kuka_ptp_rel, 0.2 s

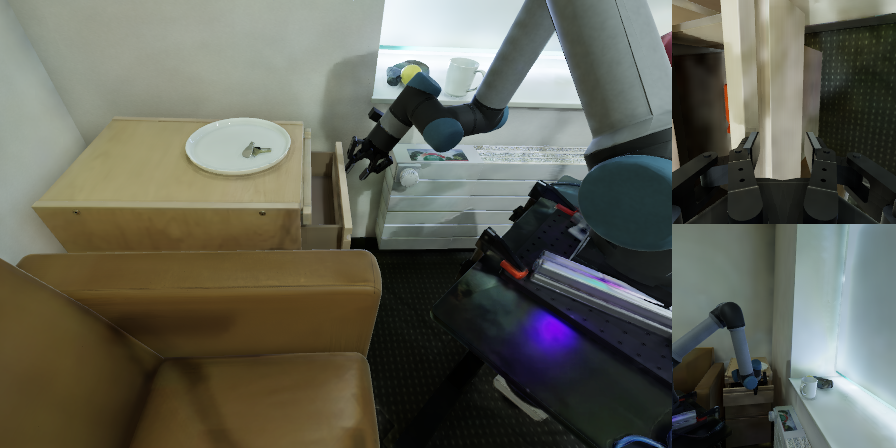R joints -200 -38 117 -180 -62 24, 605 39 -34, 32 37 -87, -57 -65 -49, 42. Camera 110 630 516, 49 -51 -71, -69 -72 5

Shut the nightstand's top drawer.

PTP_REL {A1 1.08, A2 0.33, A3 -1.10, A4 0.22, A5 -0.22, A6 1.20}
GRIP(41.7)
